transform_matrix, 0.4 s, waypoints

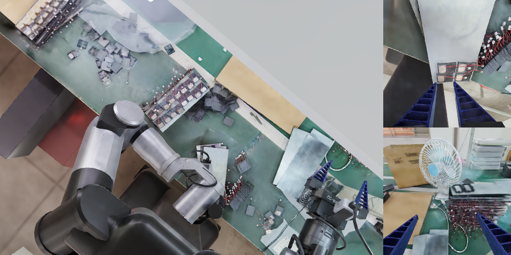R 442 -221 240, 96 14 -25, 15 -99 2, 103. L 115 -16 53, -11 -21 -97, 58 -81 11, 31. Camera 264 170 1228, 1 0 -100, 64 -77 0
right matrix: 0.248 0.152 0.957 0.442 0.062 -0.988 0.141 -0.221 0.967 0.024 -0.255 0.240; gripper: 0.103
left matrix: 0.810 0.576 -0.107 0.115 0.548 -0.810 -0.210 -0.016 -0.207 0.111 -0.972 0.053; gripper: 0.031

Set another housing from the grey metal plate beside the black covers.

left matrix: 0.816 0.568 -0.109 0.116 0.540 -0.815 -0.208 -0.017 -0.207 0.111 -0.972 0.037; gripper: 0.030
